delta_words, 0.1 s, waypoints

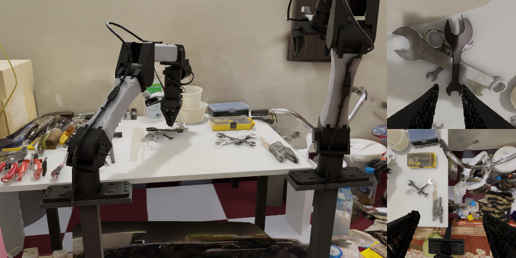R 365 146 1177, -8 90 43, 99 3 12, 94. L -82 402 1289, -7 100 5, 10 -4 99, 37. Camera 456, 0 32 95, 100 0 0

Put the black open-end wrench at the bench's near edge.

L left 4 down 15 away 9 tipaway 1 open 1
